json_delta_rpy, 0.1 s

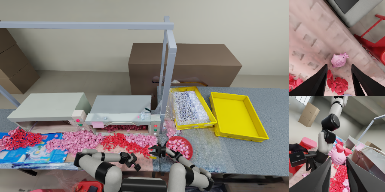R 302 -22 215, -16 97 17, 82 3 57, 27. L 265 131 20, -1 0 -100, -74 67 1, 44. Camera -105 -12 1255, 69 4 -72, 4 -100 -1

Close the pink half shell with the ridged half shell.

{"right": {"grip": 0.26}, "left": {"position": {"x": 0.2, "y": 0.5, "z": -2.8}, "grip": 0.48}}
